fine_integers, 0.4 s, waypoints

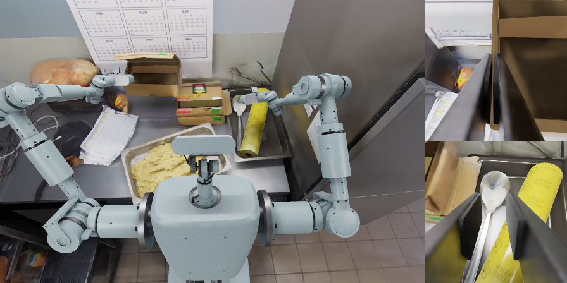R 712 -242 233, 64 11 -76, 17 -98 0, 24. L 769 417 340, 76 -1 -65, -1 -100 1, 1. Camera -198 -9 1271, 52 -2 -85, -2 -100 1
71219,-24193,23332,-28799,-2483,-10577,2445,76889,41747,33987,28473,-52,13045,117

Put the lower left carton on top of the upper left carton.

71227,-24210,23336,-28800,-2484,-10580,2500,77307,25211,33193,28799,441,13168,0
